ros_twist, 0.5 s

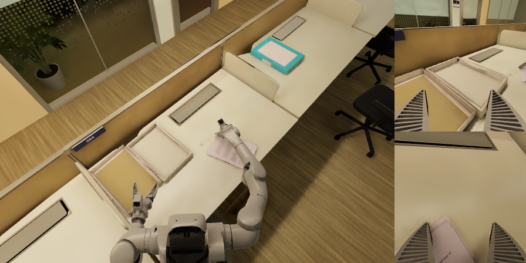R 773 -244 33, 58 -1 -81, 39 -88 29, 119. L 329 259 187, 92 -1 -40, 0 -100 1, 119. Camera -90 -42 1452, 52 0 -86, -3 -100 -1

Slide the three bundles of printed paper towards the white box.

right_twist: {linear: {x: -0.022, y: -0.044, z: 0.000}, angular: {x: 0.00, y: 0.00, z: 0.00}}
right_gripper: {position: 0.119}
left_twist: {linear: {x: 0.000, y: 0.000, z: 0.000}, angular: {x: 0.00, y: 0.00, z: 0.00}}
left_gripper: {position: 0.118}
